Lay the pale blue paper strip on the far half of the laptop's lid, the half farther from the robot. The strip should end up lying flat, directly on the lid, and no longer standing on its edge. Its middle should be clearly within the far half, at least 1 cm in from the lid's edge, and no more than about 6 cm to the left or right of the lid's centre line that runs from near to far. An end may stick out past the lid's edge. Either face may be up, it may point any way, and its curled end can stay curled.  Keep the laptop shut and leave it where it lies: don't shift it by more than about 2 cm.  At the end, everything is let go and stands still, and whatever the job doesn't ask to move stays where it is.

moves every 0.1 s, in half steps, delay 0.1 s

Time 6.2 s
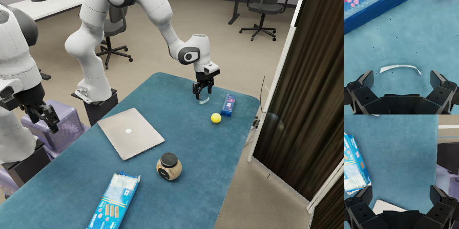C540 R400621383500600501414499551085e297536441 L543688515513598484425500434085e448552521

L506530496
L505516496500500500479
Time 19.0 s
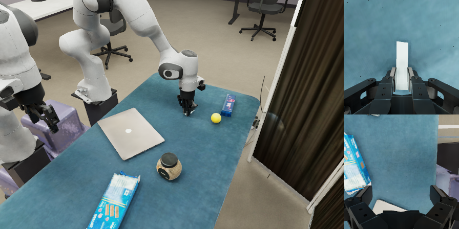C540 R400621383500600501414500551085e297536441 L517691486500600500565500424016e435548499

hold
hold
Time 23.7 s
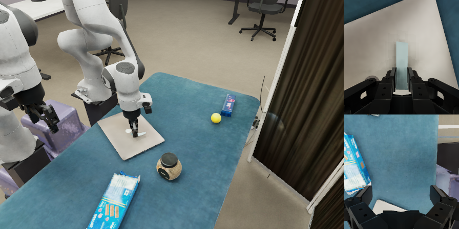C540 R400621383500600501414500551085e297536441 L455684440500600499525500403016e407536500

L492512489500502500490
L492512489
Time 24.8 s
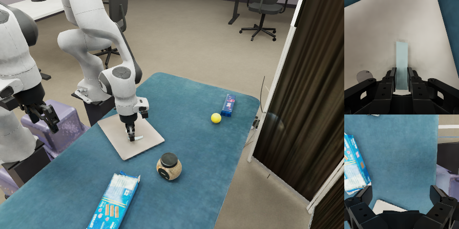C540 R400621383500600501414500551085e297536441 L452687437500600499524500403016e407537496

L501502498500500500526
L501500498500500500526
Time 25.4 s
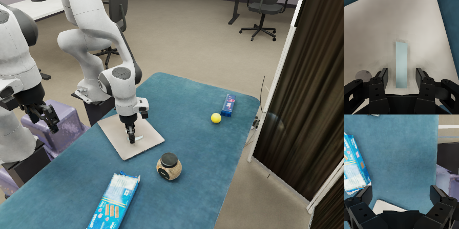C540 R400621383500600501414500551085e297536441 L452687437500600499524500403043e407537496

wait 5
L500476500
L500450500
L499416502
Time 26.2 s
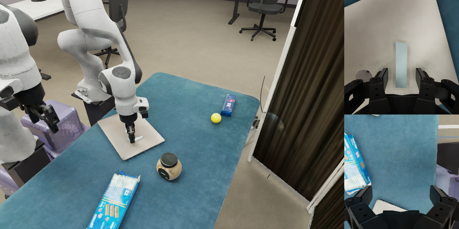C540 R400621383500600501414500551085e297536441 L452683437500600499524499403043e406535500

L500404504
L499416506
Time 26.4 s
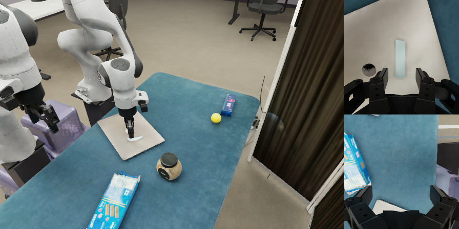C540 R400621383500600501414500551085e297536441 L452673437500600499524499403043e404532508

L498430504
L499466502
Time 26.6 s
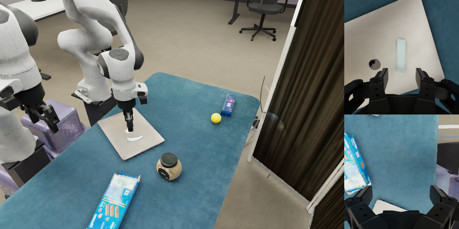C540 R400621383500600501414500551085e297536441 L452666437499600499524499403043e402530514

L502490501
L501506503
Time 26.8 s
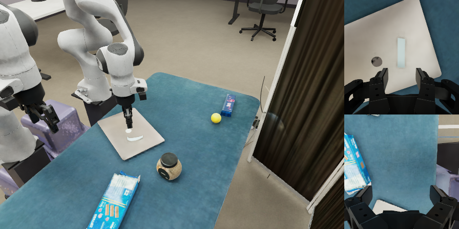C540 R400621383500600501414500551085e297536441 L452664437499600499525500403043e402530515

hold
hold
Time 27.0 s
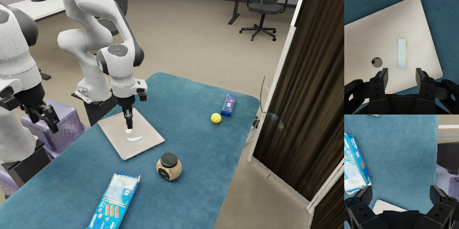C540 R400621383500600501414500551085e297536441 L452665437500600499524500403043e402530515

hold
hold
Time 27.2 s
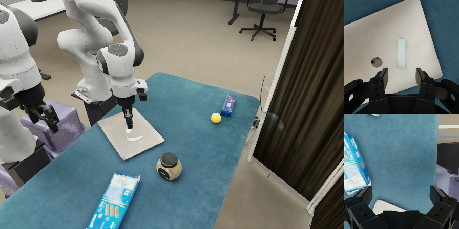C540 R400621383500600501414500551085e297536441 L452665437500600499524499403043e402530515

hold
hold
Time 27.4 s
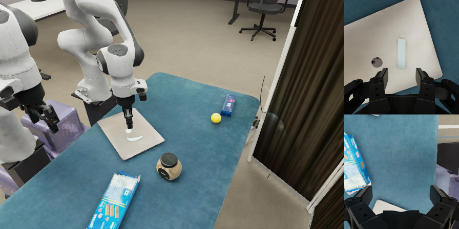C540 R400621383500600501414500551085e297536441 L452665437500600499524500403043e402530515

hold
hold
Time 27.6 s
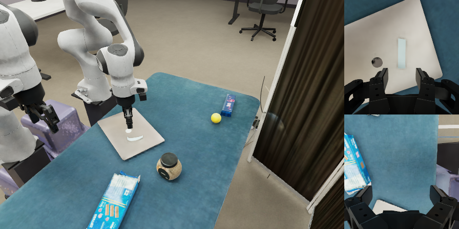C540 R400621383500600501414500551085e297536441 L452665437500600499524500403043e402530515

hold
hold
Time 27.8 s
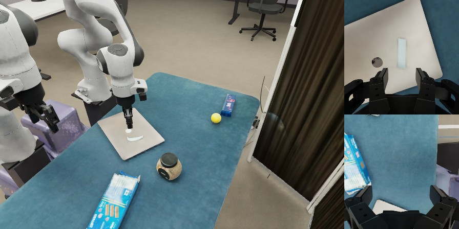C540 R400621383500600501414500551085e297536441 L452665437500600500524500403043e402530515

hold
hold
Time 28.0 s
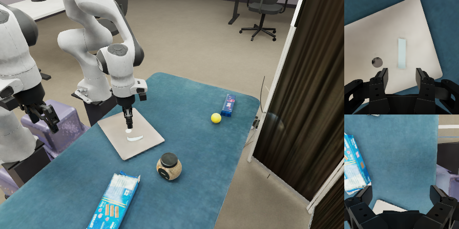C540 R400621383500600501414500551085e297536441 L452665437500600500524500403043e402530515

hold
hold
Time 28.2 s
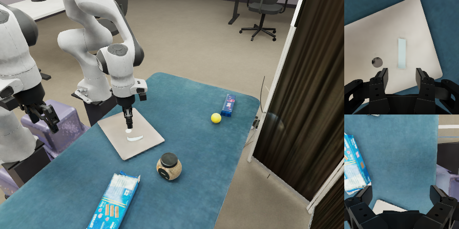C540 R400621383500600501414500551085e297536441 L452665437500600500524500403043e402530515

hold
hold
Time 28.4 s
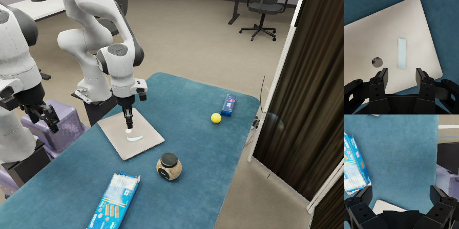C540 R400621383500600501414500551085e297536441 L452665437500600500524500403043e402530515

done
